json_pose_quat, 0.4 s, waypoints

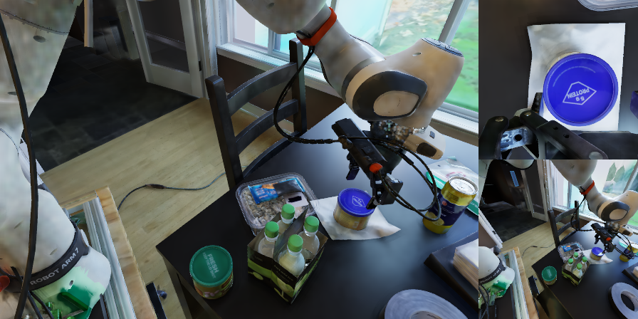R 622 -163 89, -12 7 -99, 35 94 2, 89. Camera 156 -402 593, 38 65 -66, 85 -52 -2
{"arm": {"position": [0.622, -0.163, 0.089], "rotation": [0.065, -0.175, -0.982, -0.022], "gripper": 0.089}}

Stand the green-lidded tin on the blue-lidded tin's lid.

{"arm": {"position": [0.484, -0.148, 0.191], "rotation": [0.036, -0.124, -0.992, -0.005]}}
